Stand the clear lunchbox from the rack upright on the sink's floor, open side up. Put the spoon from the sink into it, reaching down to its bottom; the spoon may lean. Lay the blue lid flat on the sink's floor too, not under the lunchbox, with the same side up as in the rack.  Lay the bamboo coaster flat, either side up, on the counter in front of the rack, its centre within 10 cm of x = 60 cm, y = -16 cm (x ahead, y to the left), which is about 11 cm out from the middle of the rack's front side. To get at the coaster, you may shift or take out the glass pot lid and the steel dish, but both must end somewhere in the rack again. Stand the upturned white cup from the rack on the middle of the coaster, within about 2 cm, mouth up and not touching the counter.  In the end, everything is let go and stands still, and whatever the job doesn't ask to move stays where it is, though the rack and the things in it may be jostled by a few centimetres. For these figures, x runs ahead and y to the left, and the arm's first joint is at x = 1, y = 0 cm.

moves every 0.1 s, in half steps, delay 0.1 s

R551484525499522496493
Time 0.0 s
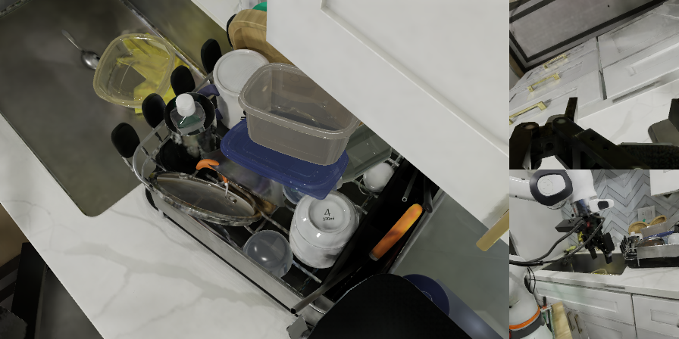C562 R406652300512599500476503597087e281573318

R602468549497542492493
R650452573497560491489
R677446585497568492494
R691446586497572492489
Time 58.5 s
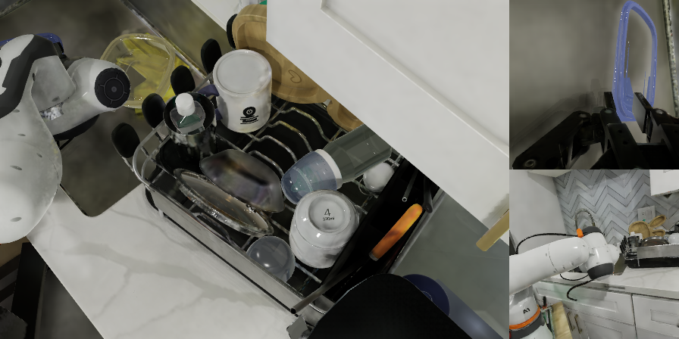C562 R391746442444562555478425563025e404643310

hold
R511464494
R522428490
R530394483
R534376471e486426448
R536358456493506498500e475404435
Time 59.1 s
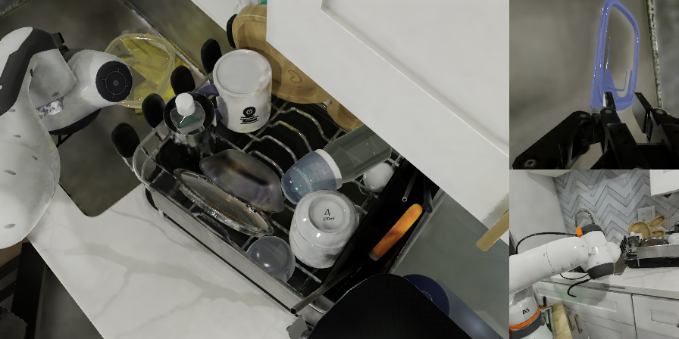C562 R394736443444560557477423560025e403640306

R534346446490512497500
R530338434489516498500
R528334427487518498500
R524336422487522498500
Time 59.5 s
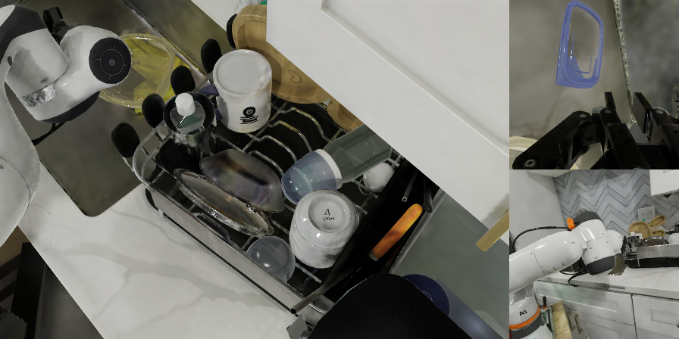C562 R401715439448561560479423560025e400631297

R524338422485524499500
R522348412485530499500
R522358404485534499500
R521370389485540499500
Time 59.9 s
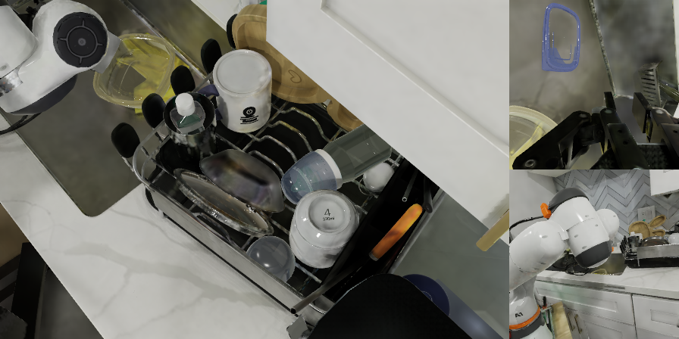C562 R408685427458563565484424563025e386614280

R521378378487544498500
R521384370487548498500
R522386368489552499500
R522386368489554499500
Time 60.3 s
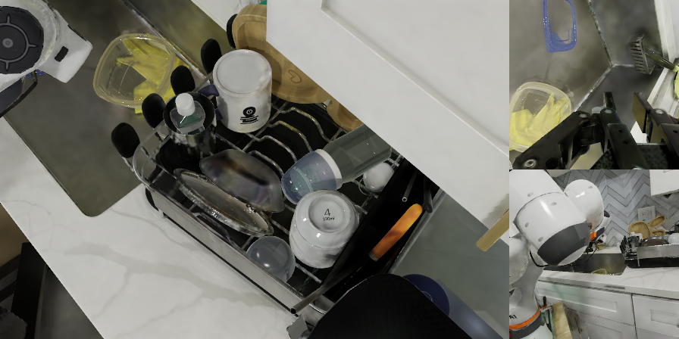C562 R414664409476567570495427568025e365602266

R523386371492554501500
R529394376494550500500
R534398378496548501500e347474481
R545414381499544503505e374484491
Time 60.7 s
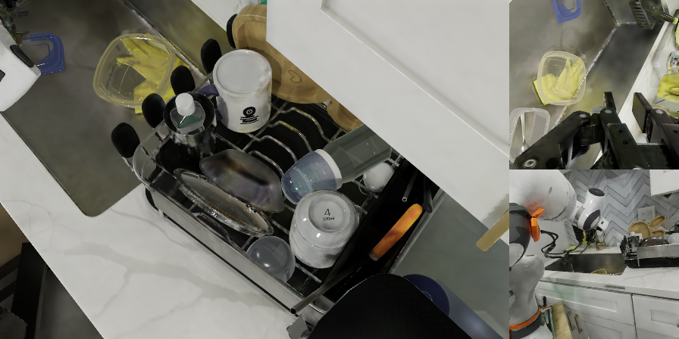C562 R420647388499571570509430571025e339596257

R554426382501542504505
R569448381503536503500
R580460381504532505500
R593472379506530504500
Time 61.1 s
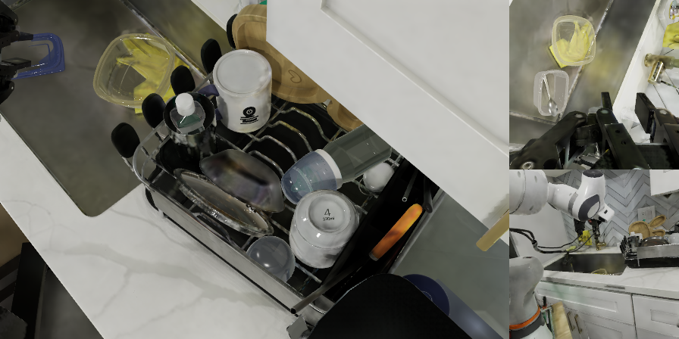C562 R429637368516572567522431569030e322595256

R604482377503528503500
R611490375503526501500e507480514
R614498371498524501500e517474519
R617500368496524499500
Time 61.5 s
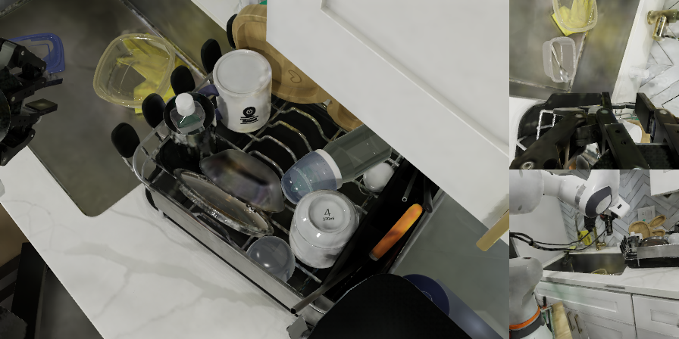C562 R443635349526571566532429563030e317595256

R621502367495524498500
R624500368495524498505
R626500368494526496505
R629498371494526496500e562468527
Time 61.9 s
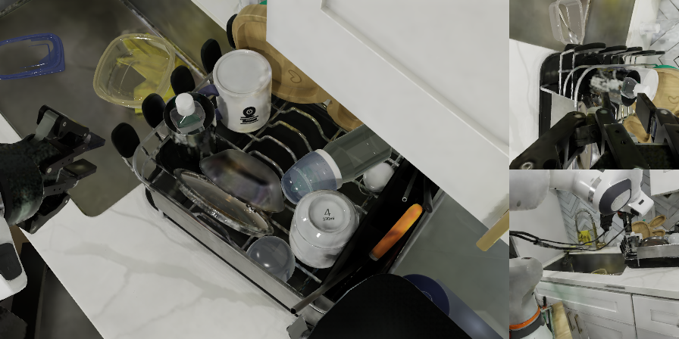C562 R457635328535571561539429559033e319593257

R634498373494526496500e571470526
R604496415494518496500
R573494455495510498500
R547490488497504497500
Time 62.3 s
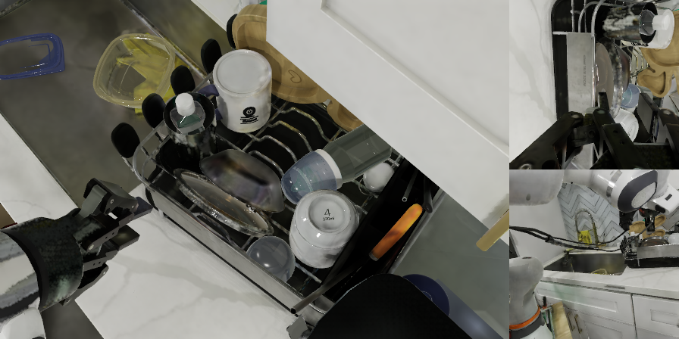C562 R471636310543571556545430555035e324592258

R532492502
R528494503
R527494503
R522496503
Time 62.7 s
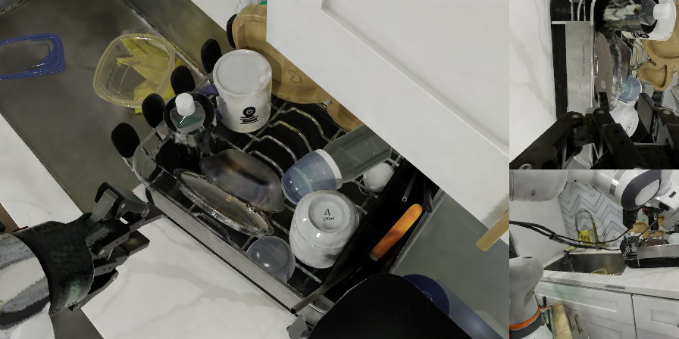C562 R473635309544572554545430556035e326591259

R516496503
R509498501
hold
hold
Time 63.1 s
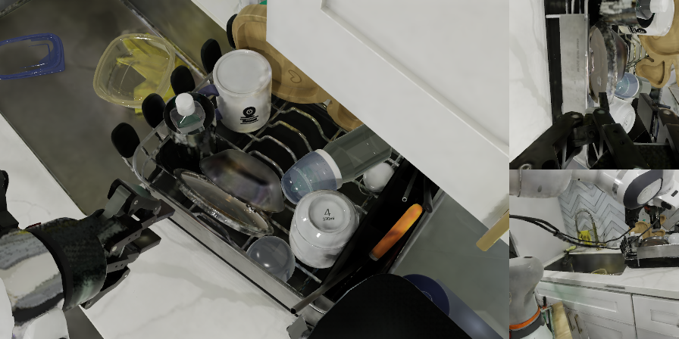C562 R476635310545571554545430556035e328590260

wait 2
R496500501
R496500501
R496500501
R496500501
R496500501
R496500501
R496500501e496480518
R496500501e495460540
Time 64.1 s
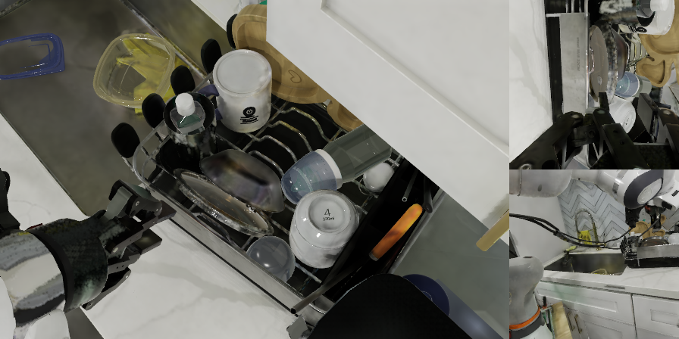C562 R476635309545571554545430555035e328589261

Re494440561
R498508494494502502500e497424582
R501510496491504503500e502418597
R501508497491504503500e506420604
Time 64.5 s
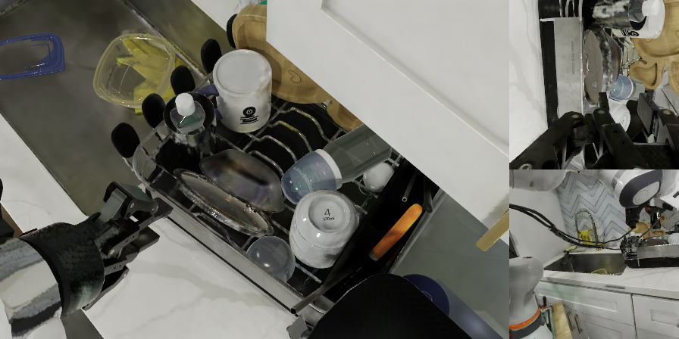C562 R475634310544568558543427553035e328585264

R502504499492502503500e509426605
Re510436602
Re512446595
R498494501e512456589
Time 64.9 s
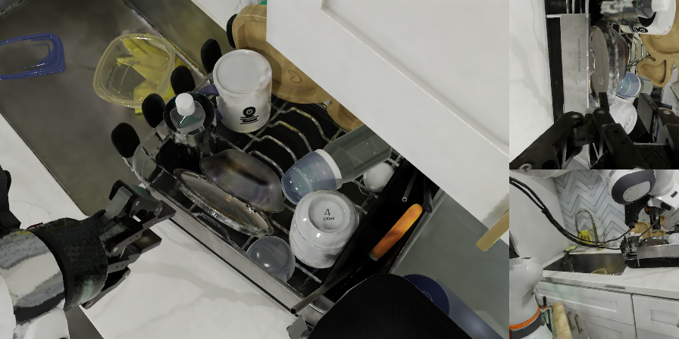C562 R476636309545572553546431556035e329573281

R494488502e511464587
R497482503e512470585
R501480502e516474588
R503484501e521476592
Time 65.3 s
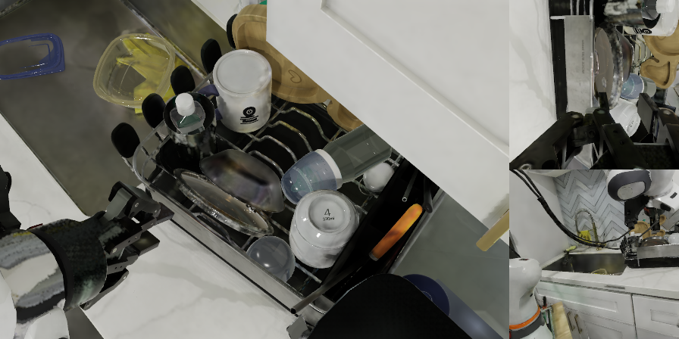C562 R475637309544572553546431556035e331567293

R504492501e525480597
hold
R506506498
R504502499
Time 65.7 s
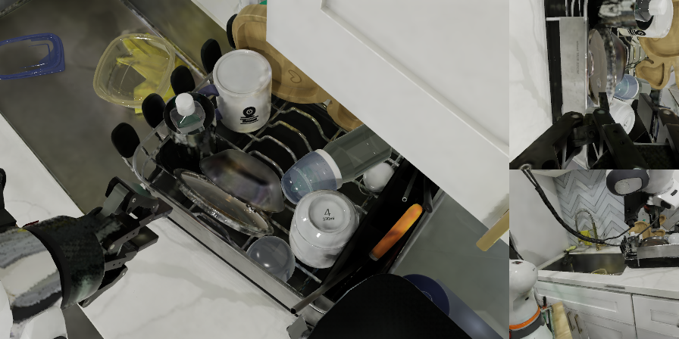C562 R475635310544572554545431556035e334564306

R500492500
R496486501
R494486502
R495490504
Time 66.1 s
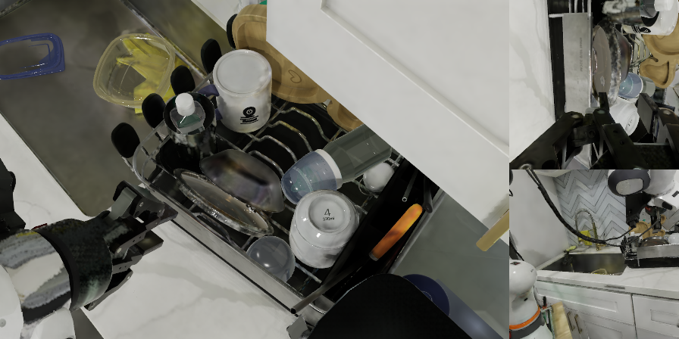C562 R476636309543573553546431556035e336564309

R494492506
R496496506
R495498504
R494502502
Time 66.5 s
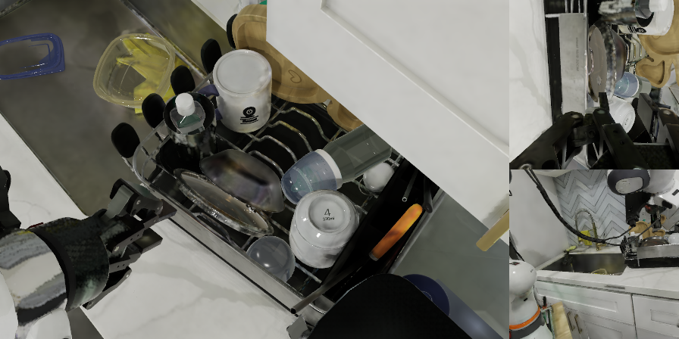C562 R476634309544572554545430556035e336564309

R494504502
R496506501
R496506501
R498504501
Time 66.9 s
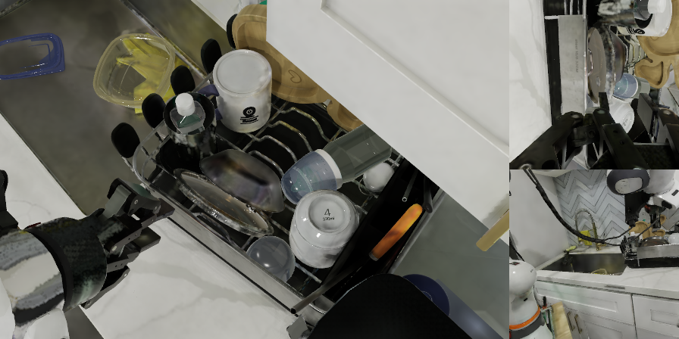C562 R476634310544571555545430555035e335564308

hold
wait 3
R515518514
R526536527
R539552539
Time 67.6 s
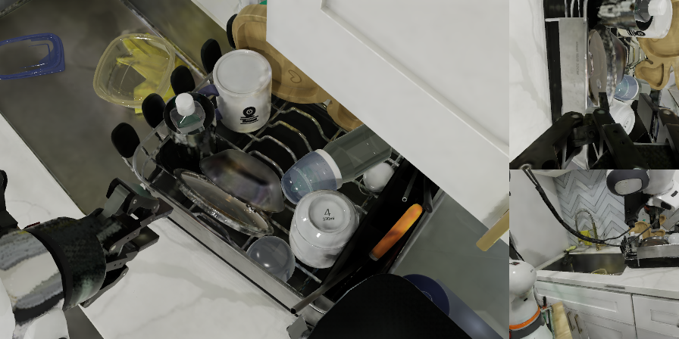C562 R475635311544571556545429555035e336564309

R550566542496502499500
R555570536492504501500
R552568528492504501500
R550558523492504501500
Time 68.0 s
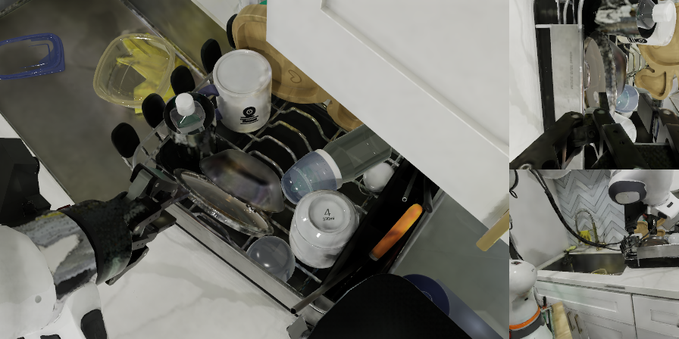C562 R479641317543570557544429554035e340564312

R548550517493504498500
R545538514495504498500
R542530511495502498500
R535520505495502498500
